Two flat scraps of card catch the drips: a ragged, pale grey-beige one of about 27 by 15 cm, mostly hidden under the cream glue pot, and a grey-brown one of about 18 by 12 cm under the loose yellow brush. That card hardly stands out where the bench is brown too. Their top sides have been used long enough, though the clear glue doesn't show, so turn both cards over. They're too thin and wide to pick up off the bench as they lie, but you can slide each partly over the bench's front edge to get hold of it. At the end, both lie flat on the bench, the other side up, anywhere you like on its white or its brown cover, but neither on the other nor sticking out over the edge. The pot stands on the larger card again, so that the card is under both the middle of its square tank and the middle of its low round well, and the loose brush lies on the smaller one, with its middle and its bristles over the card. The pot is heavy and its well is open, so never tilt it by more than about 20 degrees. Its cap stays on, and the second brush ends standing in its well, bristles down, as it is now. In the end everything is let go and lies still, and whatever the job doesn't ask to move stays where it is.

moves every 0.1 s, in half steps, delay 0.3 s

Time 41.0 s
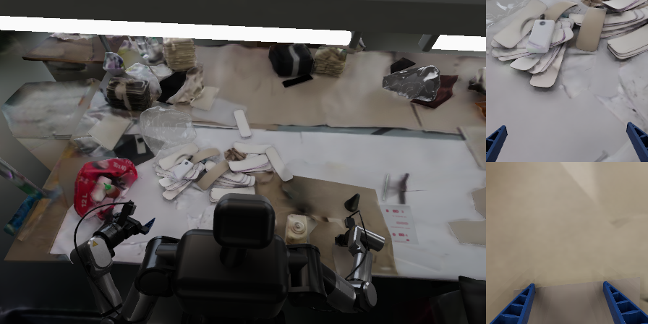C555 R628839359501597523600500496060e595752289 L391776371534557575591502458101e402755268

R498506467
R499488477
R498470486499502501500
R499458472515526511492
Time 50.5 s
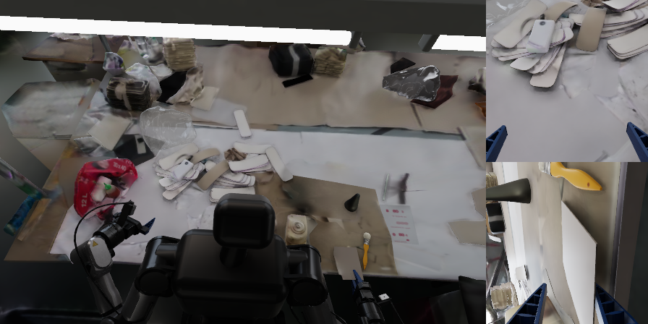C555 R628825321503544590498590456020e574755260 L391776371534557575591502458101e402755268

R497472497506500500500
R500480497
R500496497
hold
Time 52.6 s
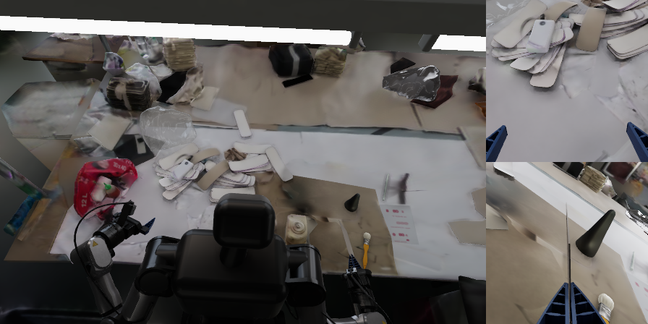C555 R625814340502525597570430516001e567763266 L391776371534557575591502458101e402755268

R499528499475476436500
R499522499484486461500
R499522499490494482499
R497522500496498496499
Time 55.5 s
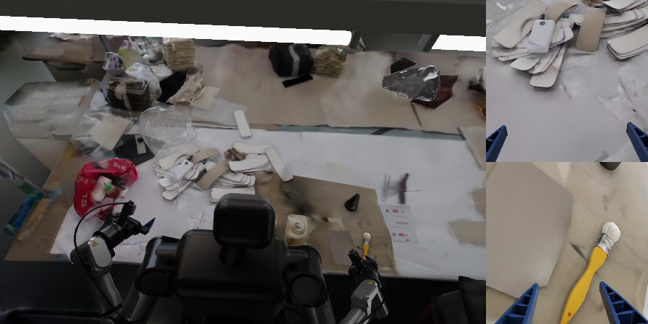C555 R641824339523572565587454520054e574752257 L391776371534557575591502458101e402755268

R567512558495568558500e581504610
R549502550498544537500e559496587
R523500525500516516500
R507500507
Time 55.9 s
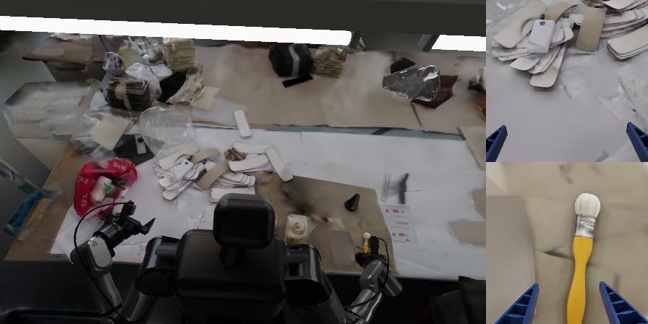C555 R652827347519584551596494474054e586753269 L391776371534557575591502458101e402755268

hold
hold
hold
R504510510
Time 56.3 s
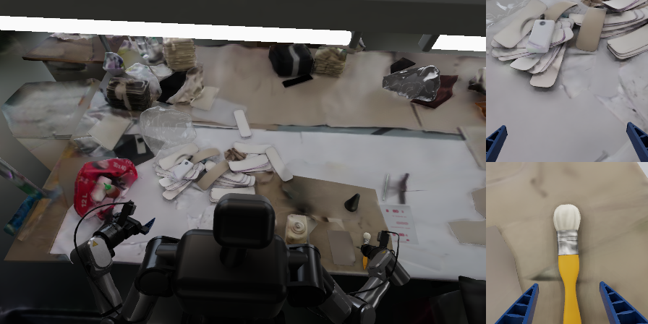C555 R655827350517585550594501467054e592753278 L391776371534557575591502458101e402755268

R507522520
R509540532
R512554540
R507546532
R503528521
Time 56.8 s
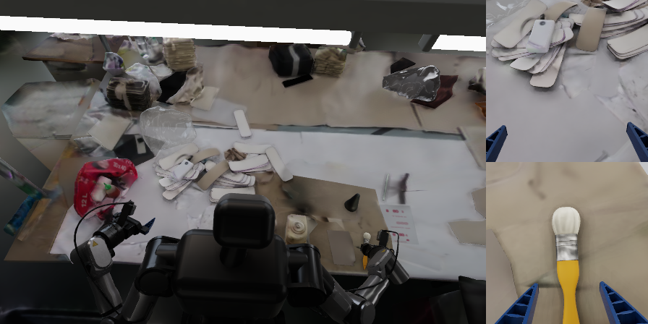C555 R657832353517585550594500467054e592753282 L391776371534557575591502458101e402755268

R502512509
R500504503
hold
hold
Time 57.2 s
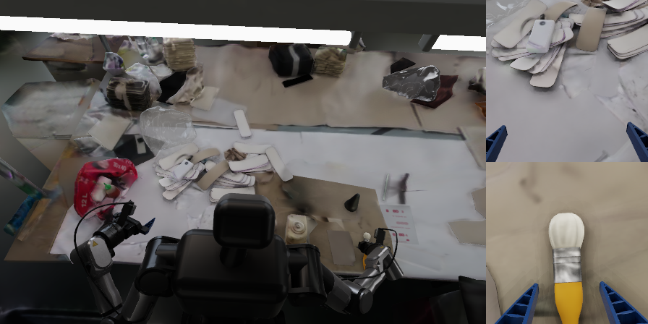C555 R658838357517585550594501467054e593755290 L391776371534557575591502458101e402755268

hold
R500500500501498499460
R500500500501498499460
R500502497500500500460
R500502497500502500477
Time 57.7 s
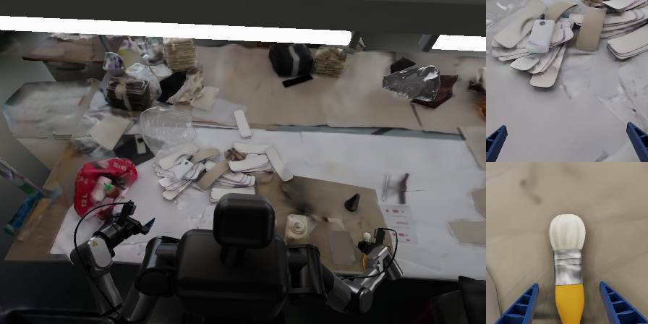C555 R658838358517584551595500468041e593755290 L391776371534557575591502458101e402755268

R499502499500500500477
R499502499499498499477
R499482499
R499462499
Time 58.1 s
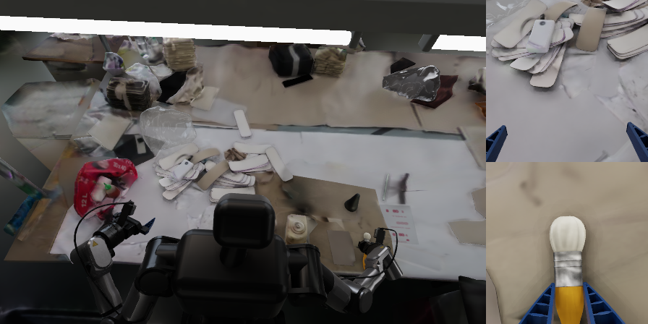C555 R658838358517584551595500467024e593755290 L391776371534557575591502458101e402755268

R466460498500490500490
R432466496501480499490
R402486488500472500490
R389496486499470499490
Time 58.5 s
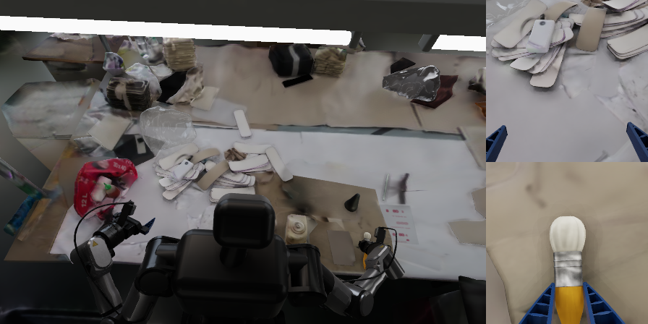C555 R655833358516585551595500470024e592755285 L391776371534557575591502458101e402755268

R394508489499472499490
R406516490500474500490
R448526495500486500490
R483532499
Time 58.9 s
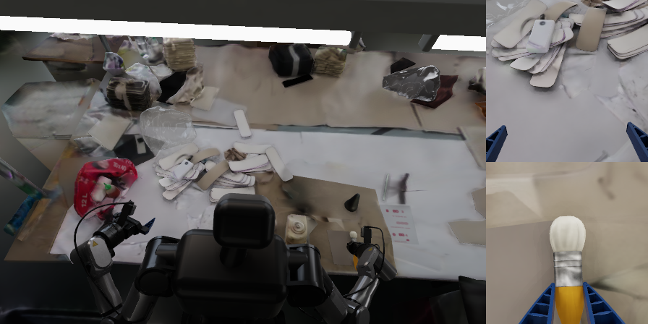C555 R634832356506585553599500489024e586756275 L391776371534557575591502458101e402755268

R500524503
R498514507
R498504507
R498500507
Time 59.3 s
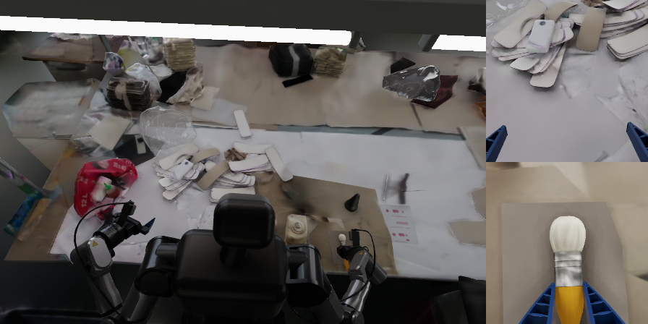C555 R628837354503585552600500495024e583757272 L391776371534557575591502458101e402755268

R498500507
R498500507
R498500507
R498500507
R498500507
R498500507
R498500507
R498500507
R498500507
R498500507
R498500507
R498500507503500500521
R498500507503500500521
R497500505500500500517
R500498506
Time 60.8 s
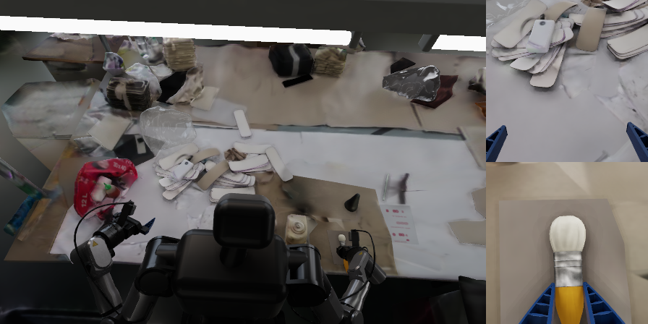C555 R628838354503585553600500495026e582758273 L391776371534557575591502458101e402755268

R501496504
hold
hold
R500478494
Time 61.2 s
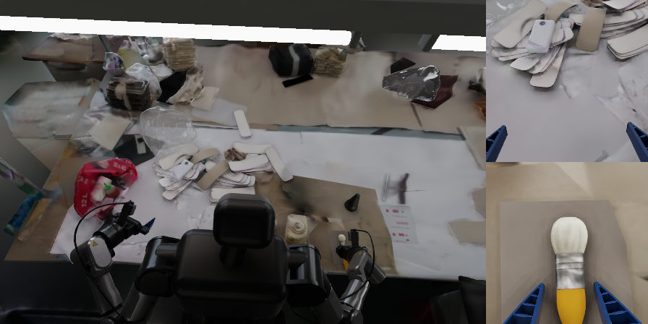C555 R627838355503585553600500495043e582758272 L391776371534557575591502458101e402755268

R499456490
R500416482
R496388474
R474386486500496497540
R449402497500494497540
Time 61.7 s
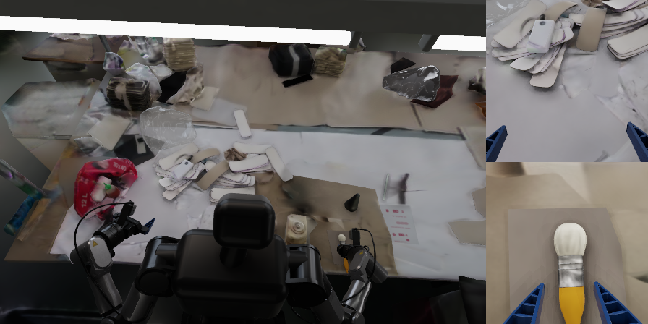C555 R626829354502585553600501495043e583755269 L391776371534557575591502458101e402755268

R418420519499492499540
R398434532499492499525
R383444543501490499513
R380450542501490499500
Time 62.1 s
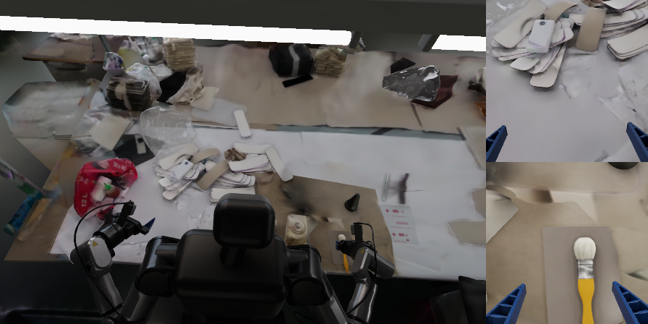C555 R617808354501585553600500497088e583750262 L391776371534557575591502458101e402755268

R378470547500490500500e519500521
R375490549501492501500e524504533
R376518544500490500500
R374532545500490500500
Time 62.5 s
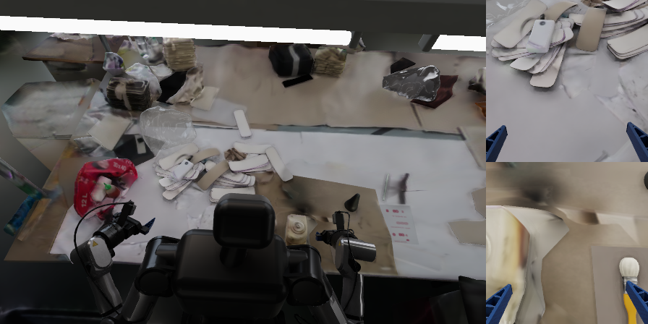C555 R593799363499585553600500502101e583752264 L391776371534557575591502458101e402755268

R399528536501494501500
R426520528503494503500e502514533
R465510512e516496515
R491504502
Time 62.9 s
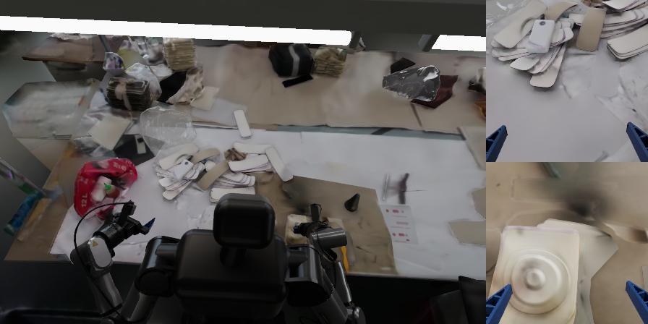C555 R571803371497585553600499507101e583756271 L391776371534557575591502458101e402755268

hold
hold
hold
R500518500500516500500
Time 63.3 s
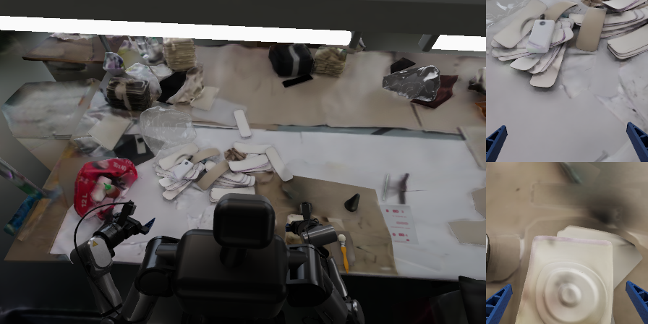C555 R567805372496585553600500508101e582758274 L391776371534557575591502458101e402755268

R499534501500530500500
R490558495498520504500
R491572492500508503500e478504482
R500574484e487498479
R497566481
R499538487
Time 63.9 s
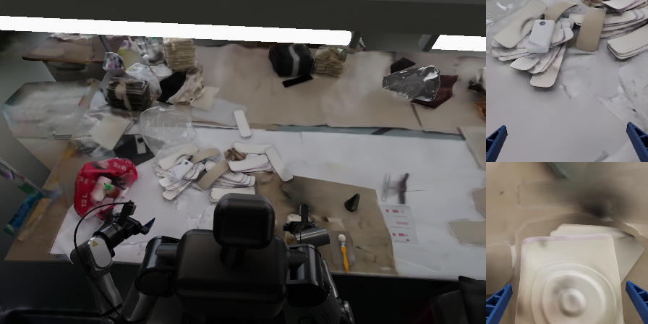C555 R567814373504584555600500494101e576761273 L391776371534557575591502458101e402755268

R499514493
hold
hold
R499502499499500501460
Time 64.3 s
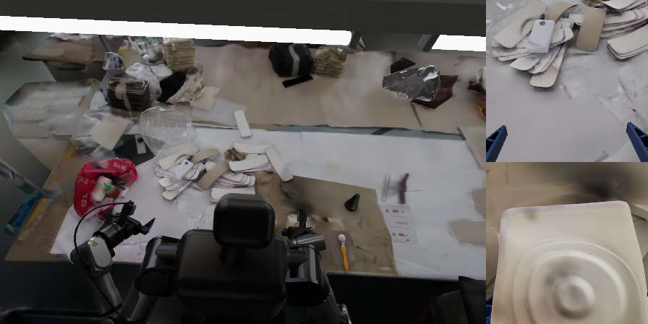C555 R567822371504584554600500494101e575761270 L391776371534557575591502458101e402755268

R499502499499500501460
R500500500500500500460
R500500500500500500460
R500500500500500500460
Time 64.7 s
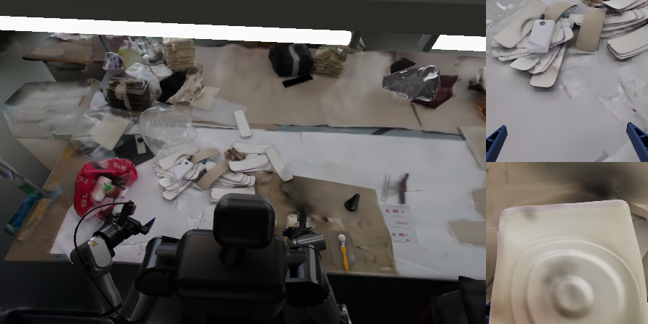C555 R567823371503585553600500493092e575761270 L391776371534557575591502458101e402755268

R500486500
R500470500
R508462512
R516462524
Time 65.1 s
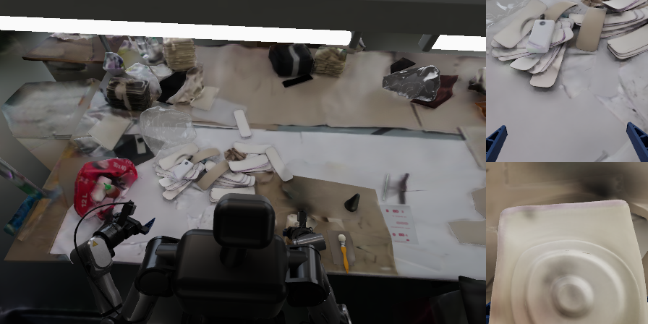C555 R567822370503585552600500494092e575761271 L391776371534557575591502458101e402755268

R513474521
R506484513
R502492506
R502492506
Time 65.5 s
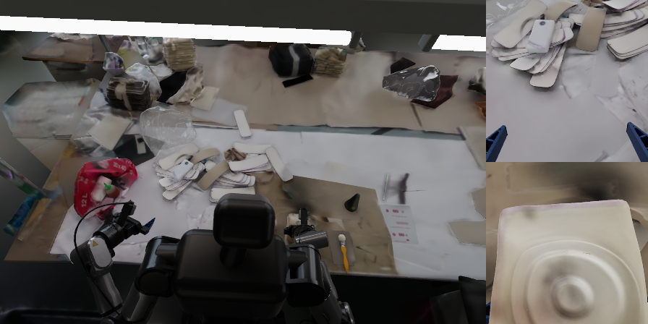C555 R568817372503585552600500494092e577761272 L391776371534557575591502458101e402755268

R501494504
R501496504
hold
hold
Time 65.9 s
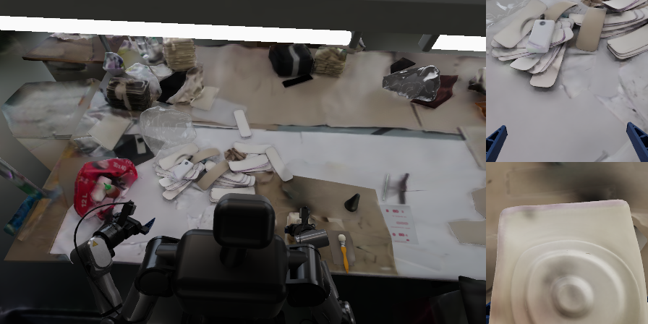C555 R568817372503585553600500493092e577761272 L391776371534557575591502458101e402755268

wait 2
R509500510
R519500521
R541500549500498500490
R558500571500496500490
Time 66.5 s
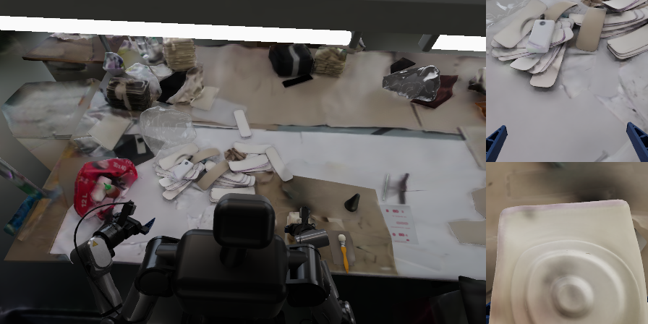C555 R569816373503585553600500493092e579761275 L391776371534557575591502458101e402755268

R577494592502494496490
R581494597501494499490
R583494600
R586494600501496499490
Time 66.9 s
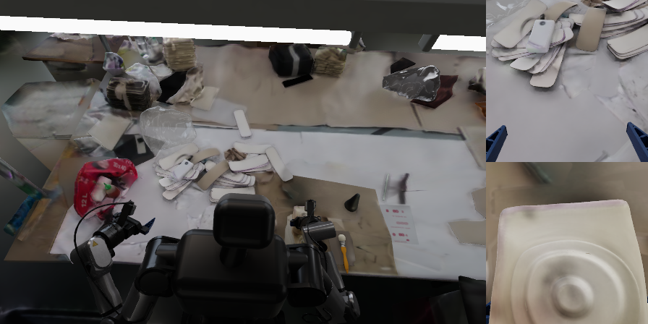C555 R579817385501585552600500497092e585760285 L391776371534557575591502458101e402755268

R582494601
R583494600501496499490
R578496600
R579494598500496500490
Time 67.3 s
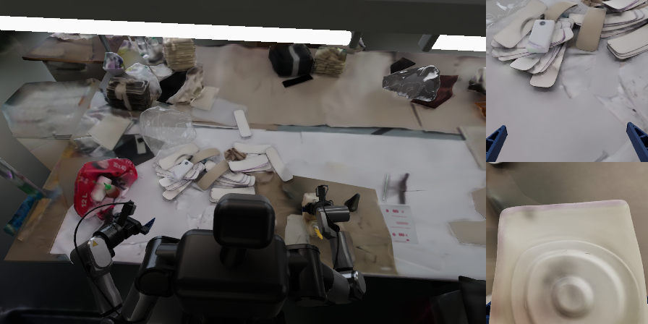C555 R596817405500585553600500500092e591756304 L391776371534557575591502458101e402755268

R560504580
R547512562
R519526531
R502526511
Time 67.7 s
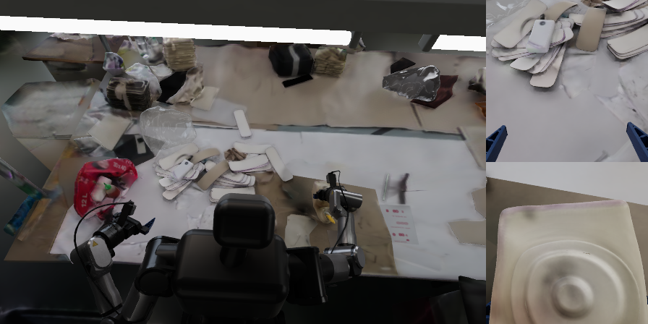C555 R611817423498585553600499504092e592750322 L391776371534557575591502458101e402755268

R496520501
R497514500
R499504501
R497500503
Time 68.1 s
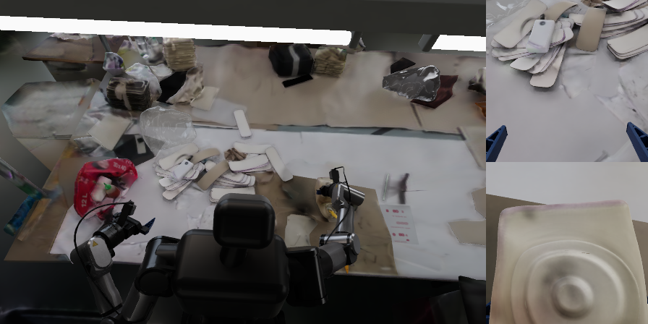C555 R614822426498585553600500503092e590748331 L391776371534557575591502458101e402755268

hold
hold
R499500501500498500514
R499500501500498500510
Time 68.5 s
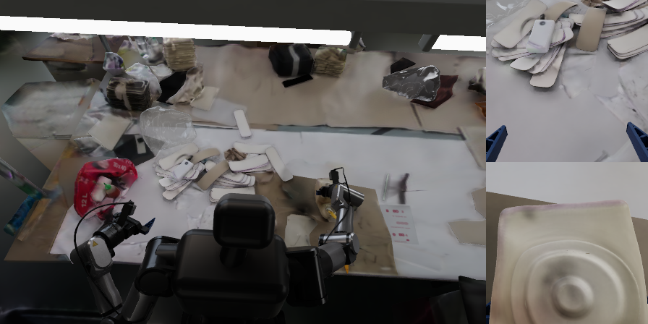C555 R614823427498585553600500503092e589748331 L391776371534557575591502458101e402755268

R499500501500498500508
R499506493
R502506493
R500506494
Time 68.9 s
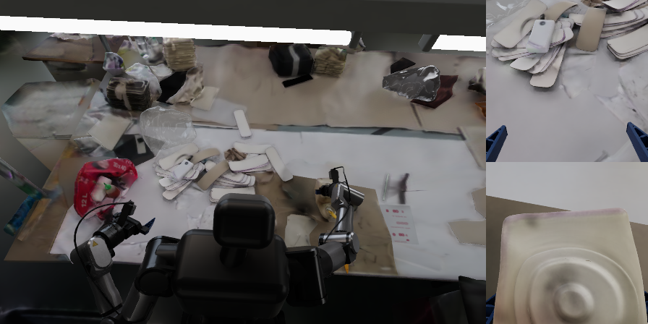C555 R613822428498584554600500504100e589748332 L391776371534557575591502458101e402755268

R502504496
R501482489
R501460480
R505418466
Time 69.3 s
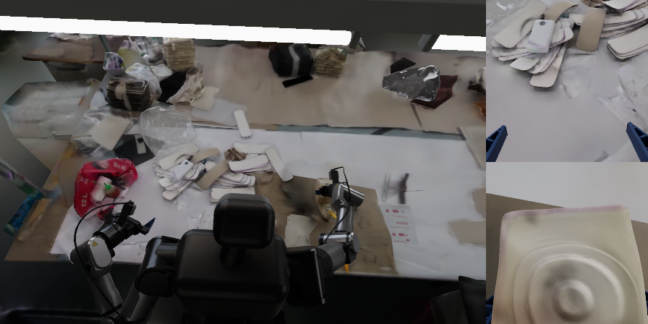C555 R613822427498585553600500504100e590747330 L391776371534557575591502458101e402755268

R504390451
R476410433499504499460
R443448417493508498460
R415484404490506498474
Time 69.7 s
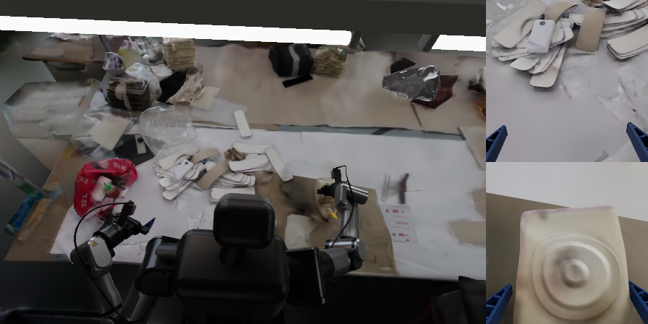C555 R613807421497585553600501504100e595747322 L391776371534557575591502458101e402755268

R408494405490508498493
R406526409490508501500e504506438
R411546418490508501500e502504448
R423576419487508498500
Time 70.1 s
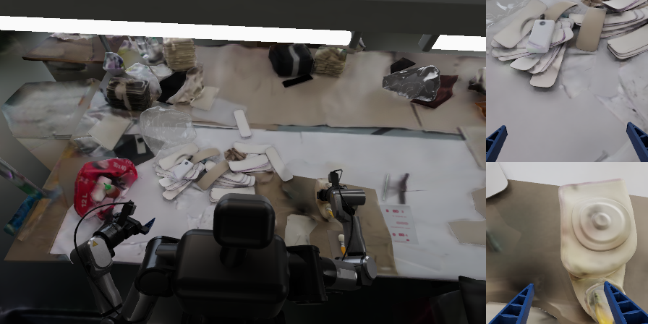C555 R598800403502588548600500496061e599748307 L391776371534557575591502458101e402755268

R424592426489508499500
R438578442490506504500
R457554461493502504500e495504486
R483524483e507492496
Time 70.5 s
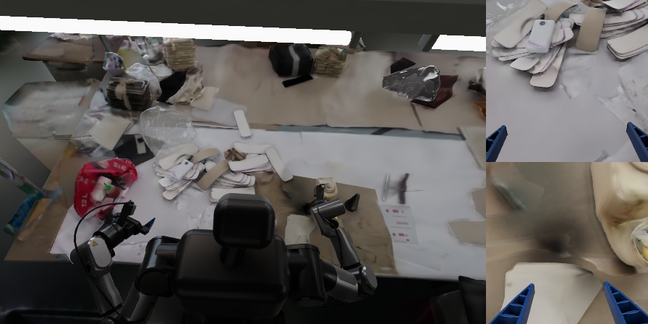C555 R583813388506591542599499488061e597751299 L391776371534557575591502458101e402755268

R495508491
hold
hold
hold
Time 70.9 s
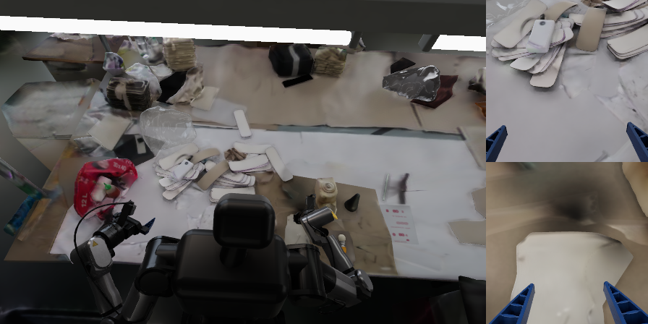C555 R577820383505592539599500487061e595754297 L391776371534557575591502458101e402755268

R503514516496502501500
R507528532490502501500
R510550566483504502500
R513570593477504504500e469500640
R508566584483504505500e467496623
R508552563490502501500
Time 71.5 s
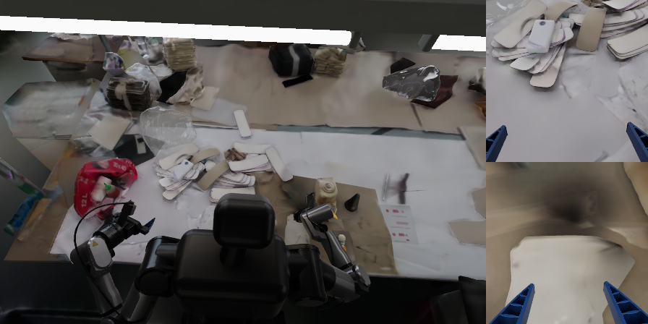C555 R579827388505595531599500486061e592755305 L391776371534557575591502458101e402755268

R498536528
R496518514
R497510505
R497508503
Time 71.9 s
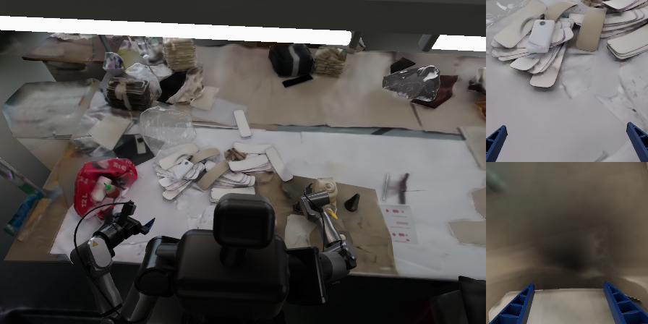C555 R581839400504598522599500484061e587755322 L391776371534557575591502458101e402755268

R497504503
R499504501
hold
hold
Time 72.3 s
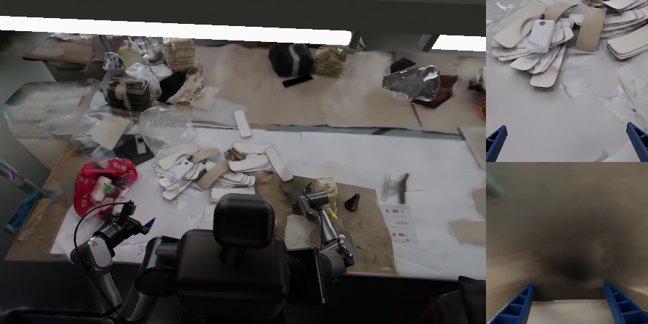C555 R581840401504597522599500484061e586756324 L391776371534557575591502458101e402755268

R499504499
R499504499
R497504500
R499504499
R497504497
R497504497
R497504497
R497504497
R497502497
R497504497
R497506497
R497504497
R497504497
R497504497
R497504497
R497504497
R497504497
R497504497
R497504497
R497504497
R497504497
R497504497
R497504497
R497504497
R497504497
R497502497
R495502486
R494504476
R493504471500498500500
R492504470499496499500
R489504470497494500500
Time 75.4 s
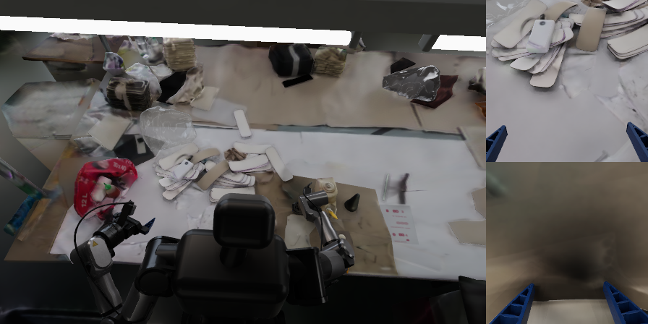C555 R580840400503597523599500484061e586756322 L391776371534557575591502458101e402755268

R488502471497492500500e518492484
R489504470497492500500e519490483
R490504471497492500500
R490504471499494501500
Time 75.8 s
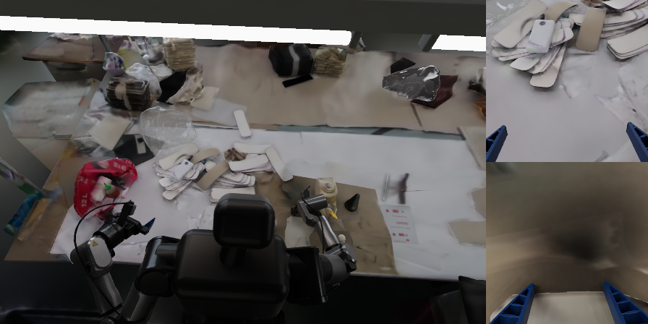C555 R578840395503597523599500488061e588756318 L391776371534557575591502458101e402755268

R489504470499492501500
R489504470499492499500
R489504470499492499500
R491504468497494500500
